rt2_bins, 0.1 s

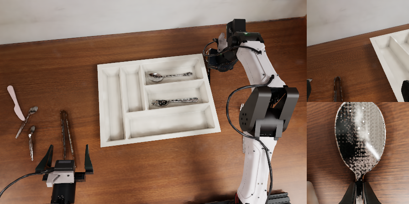R 548 -288 15, 22 19 -96, -22 -95 -24, 9. L 244 240 167, 99 -5 -14, -8 -98 -21, 94. Camera 162 9 756, 32 -5 -95, -11 -99 1

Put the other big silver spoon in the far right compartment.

0 128 124 135 128 127 128 255 128 128 128 128 128 128 0
